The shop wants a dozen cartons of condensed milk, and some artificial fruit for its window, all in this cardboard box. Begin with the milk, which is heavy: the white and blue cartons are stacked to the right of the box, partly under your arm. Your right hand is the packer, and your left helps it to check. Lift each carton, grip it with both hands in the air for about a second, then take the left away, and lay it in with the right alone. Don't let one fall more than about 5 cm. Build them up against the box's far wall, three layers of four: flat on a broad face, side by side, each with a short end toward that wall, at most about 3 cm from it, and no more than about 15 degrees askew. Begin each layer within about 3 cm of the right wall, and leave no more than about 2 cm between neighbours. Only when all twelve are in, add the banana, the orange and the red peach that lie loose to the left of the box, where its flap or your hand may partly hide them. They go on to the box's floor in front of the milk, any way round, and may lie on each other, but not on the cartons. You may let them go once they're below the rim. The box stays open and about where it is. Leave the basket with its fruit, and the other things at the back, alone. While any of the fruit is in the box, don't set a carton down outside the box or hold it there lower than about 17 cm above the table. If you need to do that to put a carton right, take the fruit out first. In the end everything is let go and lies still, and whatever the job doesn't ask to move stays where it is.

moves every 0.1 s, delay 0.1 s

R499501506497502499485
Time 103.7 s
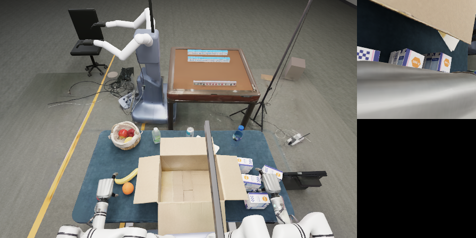C548 R622768367454577544489446583105e637700288 L412773362550574546495450586104e400702283

R499503513494503498485
R497504524489505496494
R497506531486508494500
R494507542481509495500
R493510548477511494500
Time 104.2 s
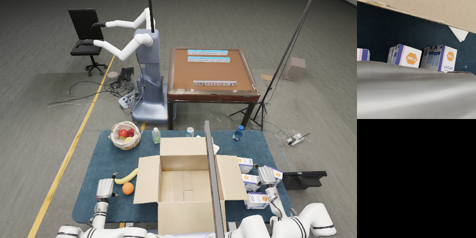C548 R622772379467590530495467594092e634692299 L412773362550574546495450586104e400702283

R491508551477510495500
R488509549477510497500
R490509544479509497500
R489509540481508498500
R488512531485506500500
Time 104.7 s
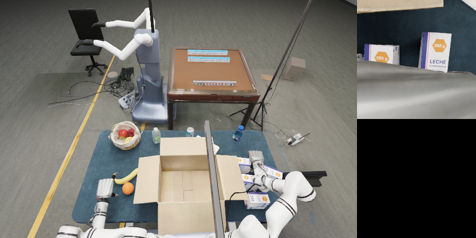C548 R620777402481598498510504599092e620680323 L412773362550574546495450586104e400702283

R489514525488504501500
R492515513492502501500
R494512506497501501500
R498509500
R500503500
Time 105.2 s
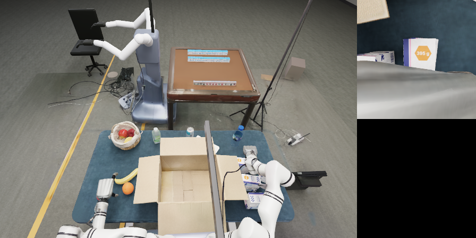C548 R617783409480597487513516598092e608680334 L412773362550574546495450586104e400702283

hold
hold
hold
R499508500
R499516500
R499521499
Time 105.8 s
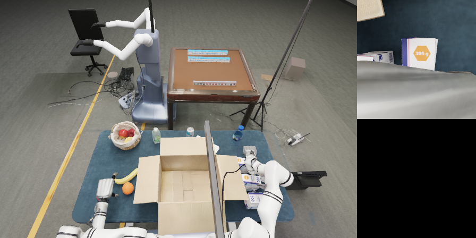C548 R617786409481597487513516598092e608683335 L412773362550574546495450586104e400702283

R500520499
R501515500
R501512499
R500505500
R499502500
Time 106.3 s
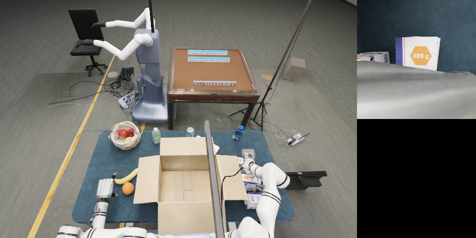C548 R617793409481597486513516598092e608689336 L412773362550574546495450586104e400702283

hold
hold
R500500500501500500460 L500500500500500500491
R500500500501500500460 L500500500500500500491
R500501499500500500460
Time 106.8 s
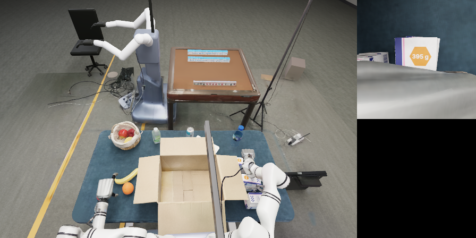C548 R617793409481597487513515598060e608689336 L412773362550574546495450586097e400702283

R500501500500501500460
R500501500500501500460
R500501499500500500460
R500492499 L505496500499503502500
R501484499 L511492501498506505500
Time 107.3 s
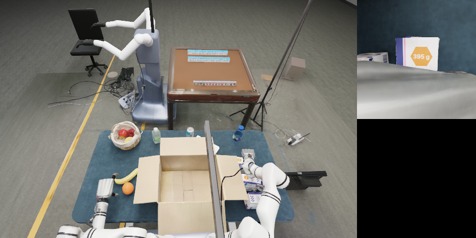C548 R617793408480597487513516598060e609687335 L413772362549575545497450587097e400700284

R504469502500498500490 L521486502498510509500
R507457505501495500490 L527483501497514512500
R510444505501491500490 L535478501498518515500
R510437502501488501490 L539475502499521518500
R498434500501483501490 L543474502502522518500
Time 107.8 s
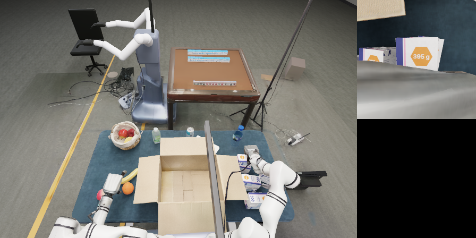C548 R619772407480596483501518598060e610672328 L427763363539587530531457584097e401687288

R486435496500478501490 L542475502504522519500
R462452491498476501490 L544479501506523518500
R448466488498476499490 L544481501508523518500
R436481485498476499490 L547486501510523517500
R436485486499477499490 L549488501511523515500
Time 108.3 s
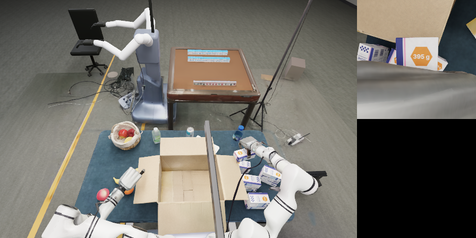C548 R600752401489595472462522590060e609656318 L449752364519593530574466558097e405676295

R438487488500479498490 L552492500513522513500
R437488488500479498490 L553494500515522512500
R436490487500479498490 L558496498516523510500
R437491487500480498490 L559496497518522510500
R439493488500481498490 L562496496519521509500
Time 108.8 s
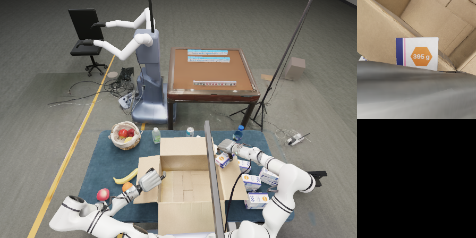C548 R569749392504595468433526569060e603651318 L476749364514585550596476515097e407680304

R443494488500482498490 L564496495519521508500
R451495490500484498490 L568495495520521506500
R456495491501486498490 L568495496521520505500
R465495494501489499490 L566496499520519503500
R470495495501491499490 L564496501519519502500
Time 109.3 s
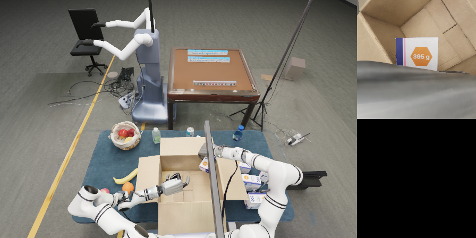C548 R545748386515594469418529549060e595650322 L510747363527564571596489474097e414692318

R478496498501493500490 L555498507516515501500
R483496499501495500490 L549499512513512499500
R492497501 L535502518508507499500
R496496502 L524503521504504500500
R498497503 L514503519
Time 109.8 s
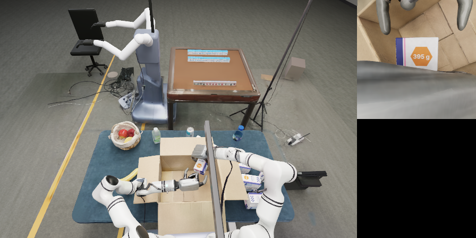C548 R539747384518594470415530543060e591650323 L531748370540551576590496456097e427700331

R498497503 L510501514
R498497503 L506500506
R499496504 L503499502
R499497503
R499498502
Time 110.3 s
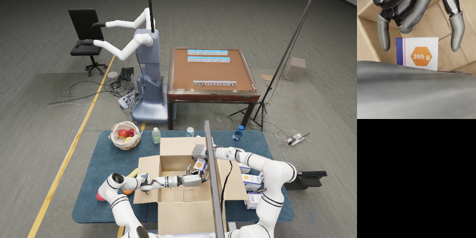C548 R539747385518594471415529543060e591650323 L533748374540550577589497455097e431702334

hold
hold
hold
L500500500500500499460
L500500500500500500460
L499500500500500500479
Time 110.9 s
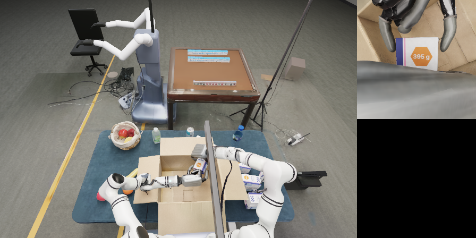C548 R539747385518594471415530543060e591649323 L533748374540550577589497455059e431702334

L500500499500500500494
L500500499500500500494
L500500499500500500494
L500500499500500500504
hold
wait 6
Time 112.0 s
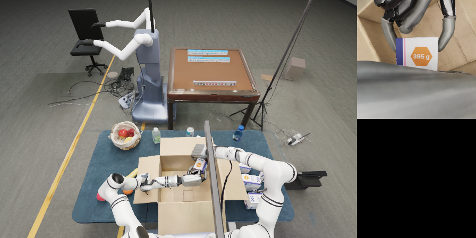C548 R539747385518594471415529543059e591649323 L533748374540550577590497456059e431702334

L500500499500500500540
L500500499500500500540
L499500499500500500523
R500501498 L498500499500500500507
R502508498499497499490 L494498492500500500505
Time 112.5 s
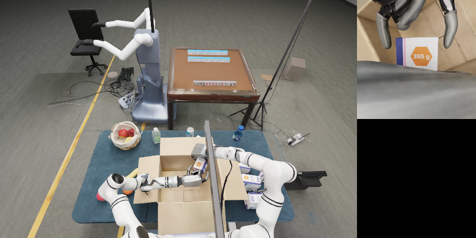C548 R538746386517594472415529543059e592651324 L533748373541550576589496455086e429701333

R503516498499496498490 L490496485
R507528498498493496490 L478496481500498500500
R508535499498491494490 L467496480
R511547499497488493490 L450497485498496501500
R512556498497486492490 L440496490499494501500
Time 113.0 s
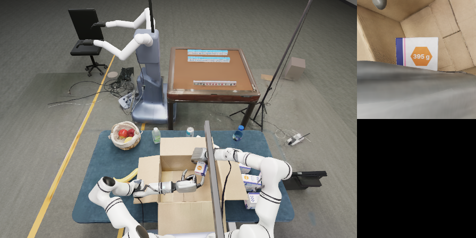C548 R541760386529592474412536530059e592659331 L520745364539550577590496457087e420697326

R513559498496486492490 L434497493499493501500
R511558498497486492490 L434497494499494501500
R510553499498487493490 L437496495499494501500
R509549498498488493490 L440497497499494501500
R508543500498490494490 L448498497499495501500
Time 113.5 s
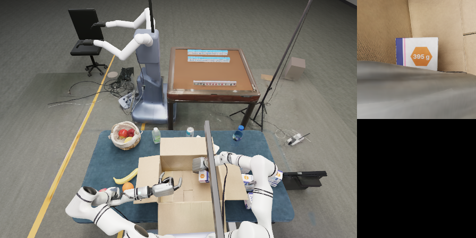C548 R546787387547586480413549508059e592679341 L489743360531552580594496467087e409688312

R507539502498492495490 L454498497500495501500
R507534502499494496490 L463498497500496500500
R506530501499495497490 L469499498500497500500
R505524500499497499490 L478499499
R505520500 L484499499500498501500
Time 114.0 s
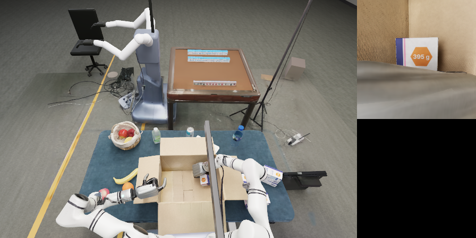C548 R549802389553583484416554499059e589693344 L472742359526553581596496472087e406686305

R504515498 L491500500
R503511498 L495501500
R501506498 L498501501
R501503499 L498501501
R501502498 L498501501
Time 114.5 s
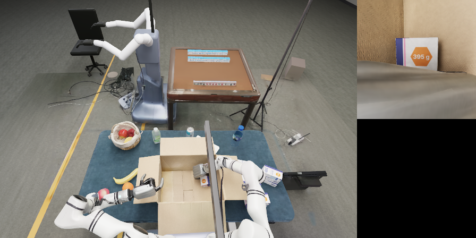C548 R550807389553583484416554499059e589699344 L470741359525553581596496473087e406685304

R502501498 L498501501
R502501499
R501502498
R501501498
R501501499
R501501499
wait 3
R501500499500500499537
R501500499500500499537
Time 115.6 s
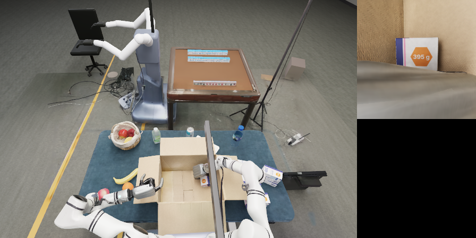C548 R550807389553583484416554499060e589698344 L469742359525553581596497473087e406685304

R500498499500500500525
R498495501500500500506
R498486501
R497478501
R495465499501503501500
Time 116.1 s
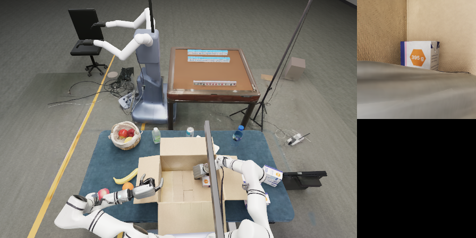C548 R550803388554583484416554498082e589692343 L469742359525553581596497473087e406685304

R493457495501506501500
R493445495502511502500
R492436496503516502500
R499432498504522503500
R504432500505525504500
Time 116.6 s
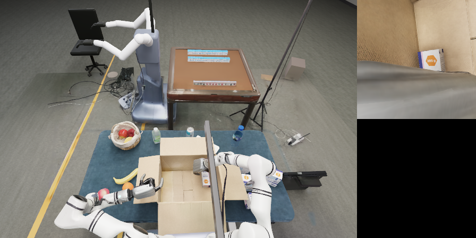C548 R547776384545585471416551519082e589668337 L469742359525553581596497473087e406685304

R521442501506527505500
R531450502506527505500
R546462501506529505500
R551469502507528505500
R559482501507529504500
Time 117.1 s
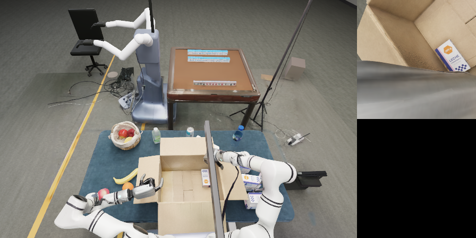C548 R565753383521590462433541562082e591647321 L469742359525553581596497473087e406685304

R562490501507529504500
R564501500507529503500
R565508500507529503500
R566518498507529501500
R565523497507529500500
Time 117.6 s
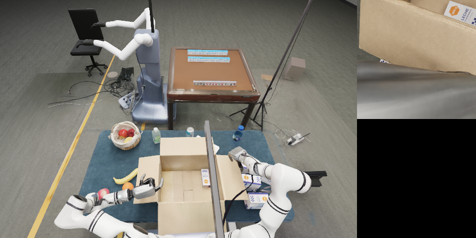C548 R597755383498595469471529591082e595646317 L469742359525553581596497473087e406685304

R556531494507527500500
R549536492506525499500
R537539490505520498500
R528538489505516498500
R517533491505511498500
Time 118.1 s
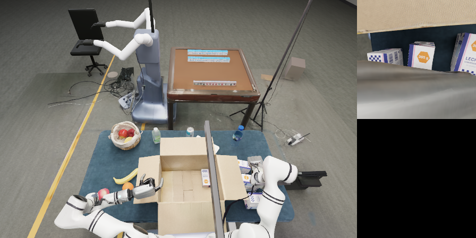C548 R619773379490598482509519598082e597659329 L469742359525553581596497473087e406685304

R510529492504507498500
R504520497502503499500
R503515499
R501506502
R500502500
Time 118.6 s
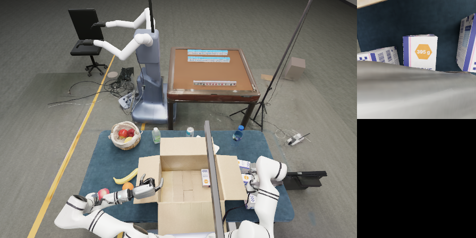C548 R622783377491598484515517597082e597671336 L469742359525553581596497473087e406685304

hold
hold
hold
hold
hold
hold
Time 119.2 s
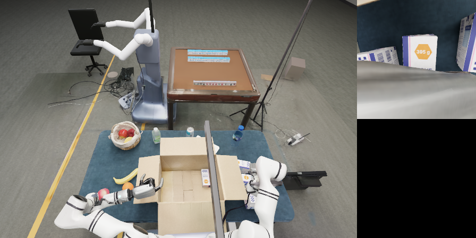C548 R622783377491598485515516597082e598673337 L469742359525553581596497473087e406685304

R500507501501501500500
R500515501
R500520499
R501520499
R501515499
R501511499
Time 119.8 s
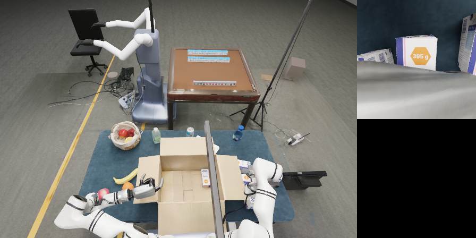C548 R622791377491599486516516597082e598679339 L469742359525553581596497473087e406685304

R501505501
hold
hold
hold
hold
R500500500500500500460
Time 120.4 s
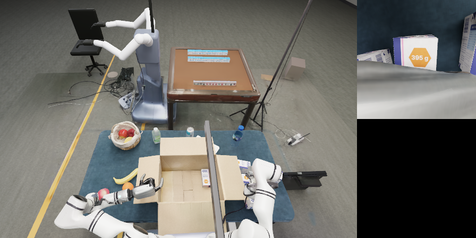C548 R622793378491599486516515597082e598682340 L469742359525553581596497473087e406685304

R500500499500500500460
R500500499500500500460
R500500500500500500460
R500500500500500500460
R500500500500500500460
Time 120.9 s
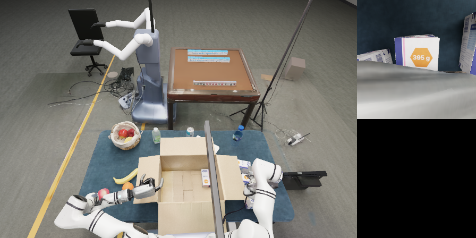C548 R622793377491599486516515597060e598680339 L469742359525553581596497473088e406685304

R500492500
R500483500
R502467504500498500490
R504455508501496500490
R503443511500493501490
